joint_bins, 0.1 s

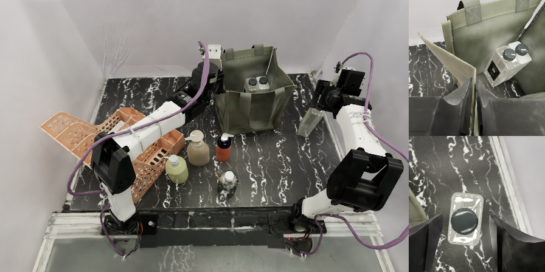R joints -18 88 73 -25 0 1, 407 -433 186, 73 -24 -64, -31 -95 0, 61. L joints -42 106 96 -5 -21 -16, 451 -35 289, 92 -33 -22, -30 -94 16, 3. Camera -125 10 846, 51 2 -86, 0 -100 -2

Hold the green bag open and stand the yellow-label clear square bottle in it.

128 128 128 128 129 128 60 128 128 128 128 128 128 0
